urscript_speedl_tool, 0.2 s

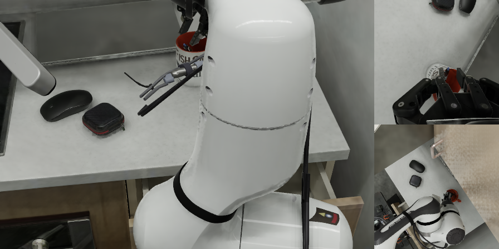R 6 660 1004, -35 93 10, -67 -33 66, 27. Camera 990, 0 67 74, 100 0 0

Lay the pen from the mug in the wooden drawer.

speedl(in_tool([-0.006, 0.001, 0.029, 0.00, 0.00, 0.00]), a=5)
rq_move(172)
